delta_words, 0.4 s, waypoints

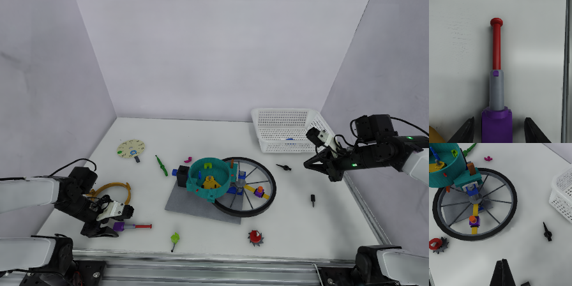R 297 455 425, -61 67 43, 58 0 82, 0. L -301 649 320, 46 89 5, 4 3 -100, 44. Camera 666, 2 66 75, 100 -2 0

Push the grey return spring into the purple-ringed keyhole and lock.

R right 0 tipaway 0 L right 1 away 2 tipleft 1 open 1
